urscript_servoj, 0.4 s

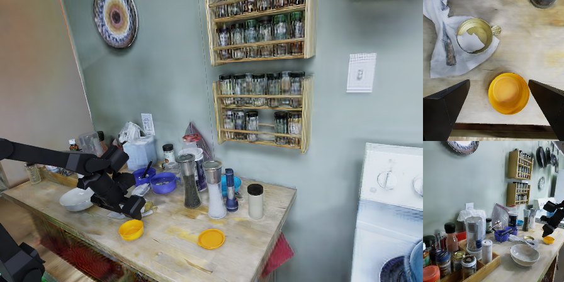R joints 2 82 47 -33 1 0, 309 12 63, 39 1 -92, 4 -100 1, 86. Camera -83 -604 533, 77 53 -35, 53 -84 -10
servoj([0.0428, 1.4236, 0.8169, -0.5673, 0.0089, 0.0037])
rq_move(0)

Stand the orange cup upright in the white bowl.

servoj([-0.0182, 1.3695, 0.7453, -0.5868, 0.0044, -0.0041])
